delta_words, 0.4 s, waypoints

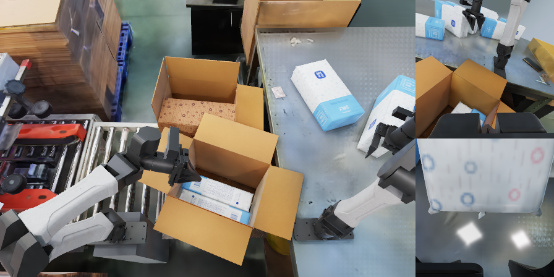R 587 770 332, 1 100 0, 85 0 -53, 73. L -29 711 247, 94 34 -5, 7 -33 -94, 0. Camera 1212, 0 88 48, 100 0 0

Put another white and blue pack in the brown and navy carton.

R right 18 down 35 away 35 tipaway 0 open 1
